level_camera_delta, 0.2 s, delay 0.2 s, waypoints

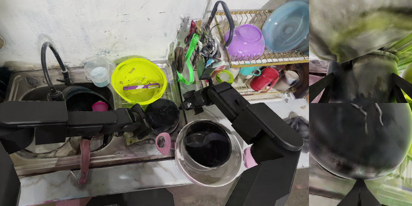R 166 797 372, -65 76 -3, -39 -30 87, 0. L 20 796 303, 53 81 26, -45 1 90, 86. Camera 823, 6 89 45, 100 -7 0

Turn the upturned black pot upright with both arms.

R470493476498494504500 L508481497500500498499
